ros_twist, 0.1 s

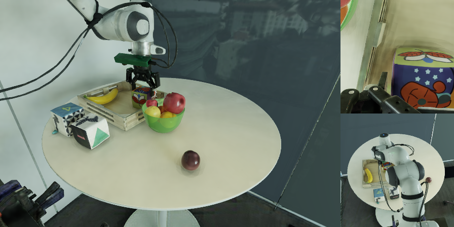R 708 92 66, -3 0 -100, -19 98 0, 88. Camera 156 -412 387, 73 48 -49, 56 -83 3

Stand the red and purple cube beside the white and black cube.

twist: {linear: {x: 0.004, y: 0.000, z: 0.001}, angular: {x: 0.00, y: 0.00, z: 0.00}}
gripper: {position: 0.088}
